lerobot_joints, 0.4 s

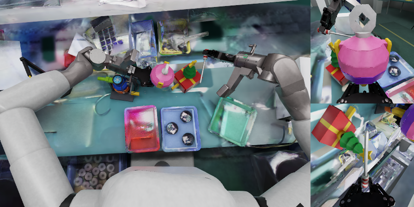R joints 38 61 -35 -100 -51 -43 28, 523 -186 234, 57 60 -56, -7 72 69, 17. L joints -90 34 125 -70 -80 -26 -62, 425 17 177, -24 -90 -36, -97 26 0, 20. Camera 138 3 855, 27 4 -96, 1 -100 -4
{"right_j1.pos": 37.8, "right_j2.pos": 60.7, "right_j3.pos": -35.0, "right_j4.pos": -100.2, "right_j5.pos": -51.5, "right_j6.pos": -42.8, "right_j7.pos": 28.0, "right_grip.pos": 24, "left_j1.pos": -89.8, "left_j2.pos": 34.1, "left_j3.pos": 125.3, "left_j4.pos": -70.1, "left_j5.pos": -80.2, "left_j6.pos": -25.7, "left_j7.pos": -61.7, "left_grip.pos": 28}

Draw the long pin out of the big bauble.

{"right_j1.pos": 35.9, "right_j2.pos": 63.9, "right_j3.pos": -35.4, "right_j4.pos": -104.0, "right_j5.pos": -52.7, "right_j6.pos": -42.2, "right_j7.pos": 30.0, "right_grip.pos": 0, "left_j1.pos": -89.8, "left_j2.pos": 34.1, "left_j3.pos": 125.3, "left_j4.pos": -70.1, "left_j5.pos": -80.2, "left_j6.pos": -25.7, "left_j7.pos": -61.7, "left_grip.pos": 0}
